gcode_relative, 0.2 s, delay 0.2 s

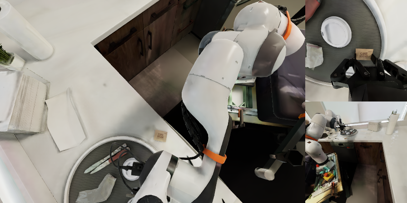R 385 698 45, -2 13 -99, -100 -4 1, 58. Camera 405 522 737, 4 -29 -96, -99 -15 0

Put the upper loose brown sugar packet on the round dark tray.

G91 G1 X0.0 Y0.5 Z0.3 A0.0 B0.0 C0.0 S19.1
